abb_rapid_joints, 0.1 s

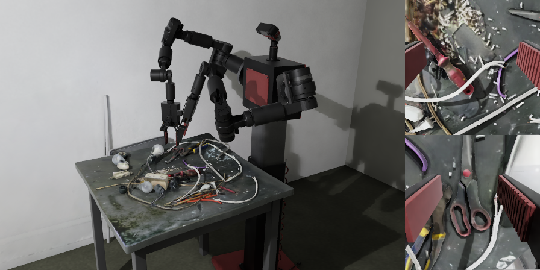R joints 17 63 -21 -78 114 64 19, 420 -155 92, 0 1 -100, 77 -64 -1, 56. L joints 8 84 -38 -92 -60 104 -67, 425 28 183, 27 -16 -95, -50 -87 0, 84. Camera 939 1739 850, -32 -88 -34, -94 34 0
T_ROB_R: MoveAbsJ [17.1,63.0,-21.1,-78.4,114.0,64.5,18.5], vmax, fine, tool0;
T_ROB_R: g_MoveTo 55.8;
T_ROB_L: MoveAbsJ [7.9,83.9,-37.6,-92.1,-59.9,104.1,-66.7], vmax, fine, tool0;
T_ROB_L: g_MoveTo 84.3;

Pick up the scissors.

T_ROB_R: MoveAbsJ [15.8,64.3,-21.7,-77.8,113.3,63.3,21.1], vmax, fine, tool0;
T_ROB_R: g_MoveTo 43.0;
T_ROB_L: g_MoveTo 85.6;
